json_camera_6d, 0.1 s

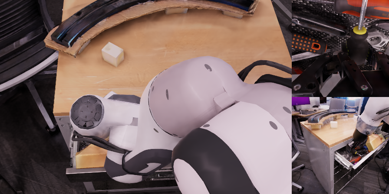R -117 112 1048, -1 24 97, -100 6 -3, 30. Camera 871, 0 -54 -84
{"arm": {"position": [-0.117, 0.112, 1.048], "rotation": [0.066, 0.970, -0.234, -0.998, 0.062, -0.025], "gripper": 0.030}}

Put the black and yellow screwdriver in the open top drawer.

{"arm": {"position": [-0.121, 0.111, 1.072], "rotation": [0.056, 0.976, -0.212, -0.998, 0.050, -0.032], "gripper": 0.000}}
